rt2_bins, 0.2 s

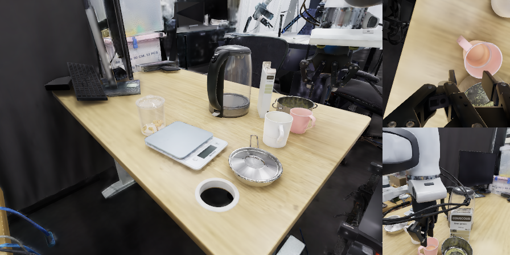R 386 -124 124, 2 0 -100, 94 34 2, 40. Camera 202 527 344, 66 -57 -49, -67 -74 -3

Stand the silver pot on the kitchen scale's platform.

0 135 108 121 127 128 99 141
